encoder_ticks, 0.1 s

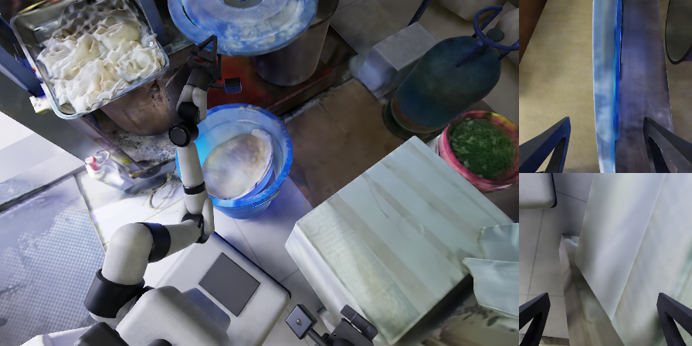R joints -152 114 -115 -142 4 28 -90, 202 -259 703, 32 0 -95, 95 -4 32, 89. L joints -11 -12 34 -125 -92 -21 -36, 596 369 759, 96 26 13, 12 6 -99, 60. Camera 216 -51 1324, 26 19 -95, 58 -81 0
317,3343,745,432,2095,2369,1021,89,1925,1914,2436,620,1006,1811,1633,60

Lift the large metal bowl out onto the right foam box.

317,3346,741,425,2091,2373,1021,89,1990,1896,2434,535,1040,1782,1595,60
